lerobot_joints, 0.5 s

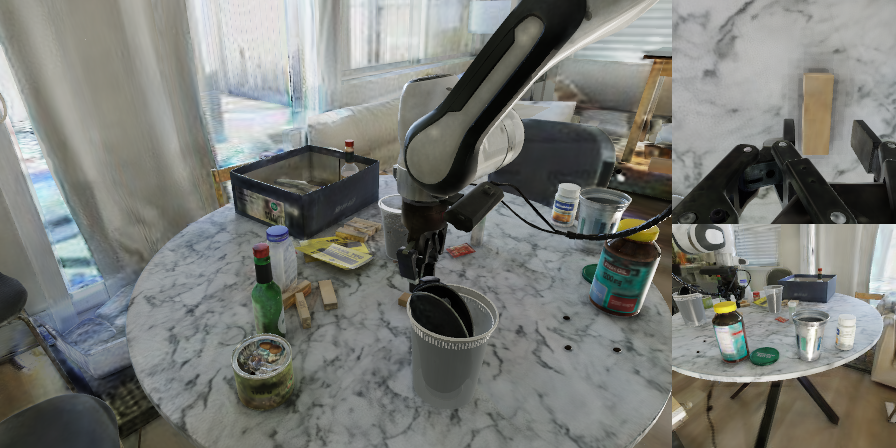R joints -10 21 10 -127 -7 146 -11, 540 4 59, -4 -1 -100, -26 96 0, 47. Camera 122 503 499, 72 -53 -45, -61 -79 -3
{"j1.pos": -9.7, "j2.pos": 20.8, "j3.pos": 10.0, "j4.pos": -127.4, "j5.pos": -6.9, "j6.pos": 146.4, "j7.pos": -10.5, "grip.pos": 54}

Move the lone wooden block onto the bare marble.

{"j1.pos": -9.7, "j2.pos": 21.6, "j3.pos": 9.7, "j4.pos": -128.6, "j5.pos": -7.4, "j6.pos": 150.4, "j7.pos": -11.0, "grip.pos": 53}
